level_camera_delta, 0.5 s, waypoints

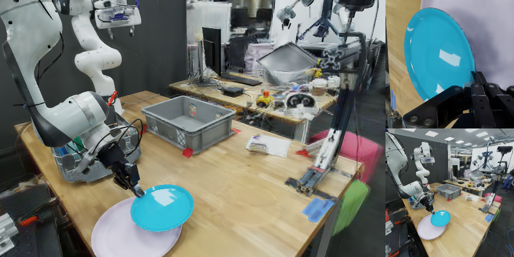R -184 473 551, 56 74 -37, -61 68 41, 3. Camera 540, -2 43 90, 100 5 0

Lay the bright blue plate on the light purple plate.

R462496478499512500497
